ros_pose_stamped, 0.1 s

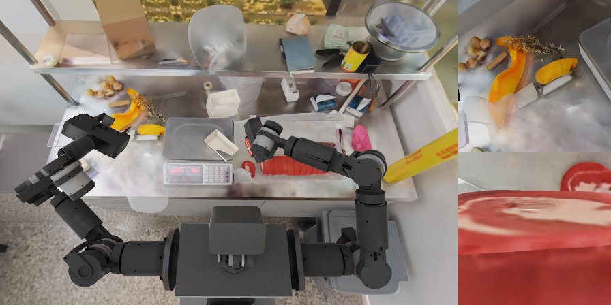R 431 -82 205, 26 11 -96, -91 -32 -28, 69. L 422 406 386, 75 -2 -66, -33 -88 -35, 86. Camera -3 25 1098, 41 -2 -91, 1 -100 2
right_pose: {position: {x: 0.4305, y: -0.0819, z: 0.2050}, orientation: {x: -0.809, y: 0.570, z: -0.076, w: 0.119}}
right_gripper: {position: 0.0688}
left_pose: {position: {x: 0.4219, y: 0.4063, z: 0.3863}, orientation: {x: -0.881, y: 0.230, z: -0.403, w: 0.094}}
left_gripper: {position: 0.0860}

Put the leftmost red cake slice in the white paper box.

right_pose: {position: {x: 0.4532, y: -0.0274, z: 0.2042}, orientation: {x: -0.864, y: 0.477, z: -0.071, w: 0.144}}
right_gripper: {position: 0.0678}
